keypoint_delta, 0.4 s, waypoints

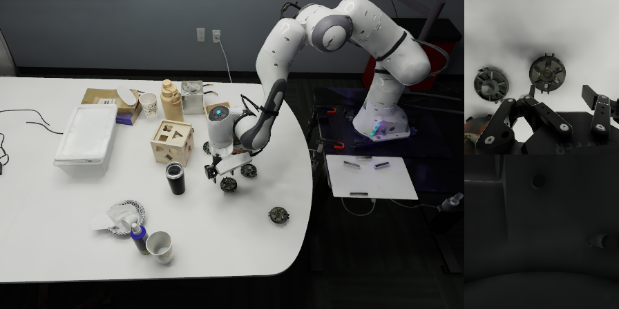R -36 1071 764, 2 100 -5, -87 0 -49, 76. Camera 1140, 0 77 64, 100 0 0

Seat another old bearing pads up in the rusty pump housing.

R510506498512498484513499482
